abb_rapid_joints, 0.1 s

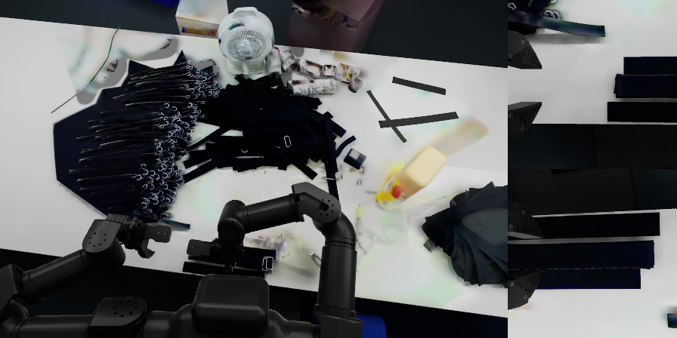R joints -95 -10 104 -110 -137 65 -46, 227 32 71, -2 0 -100, 100 -9 -1, 42. L joints -47 96 -57 -151 5 52 -72, 256 315 111, 0 -1 -100, -100 9 0, 42. Camera 79 -48 1267, 39 1 -92, 5 -100 1
T_ROB_R: MoveAbsJ [-94.8,-9.7,104.3,-110.4,-137.3,65.5,-46.2], vmax, fine, tool0;
T_ROB_R: g_MoveTo 41.7;
T_ROB_L: MoveAbsJ [-47.1,96.4,-57.2,-151.0,4.8,51.7,-72.3], vmax, fine, tool0;
T_ROB_L: g_MoveTo 42.2;

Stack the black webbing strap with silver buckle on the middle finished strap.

T_ROB_R: MoveAbsJ [-98.4,-14.4,102.3,-115.6,-142.5,66.8,-49.1], vmax, fine, tool0;
T_ROB_L: g_MoveTo 41.7;
